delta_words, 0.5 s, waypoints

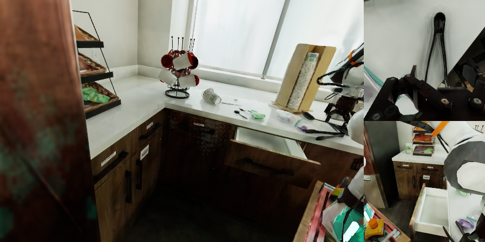R 873 318 849, 0 100 0, 19 0 -98, 86. Camera 389, 5 42 91, 99 -12 0

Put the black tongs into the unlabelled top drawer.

R left 5 down 32 near 4 cw 1 close 16
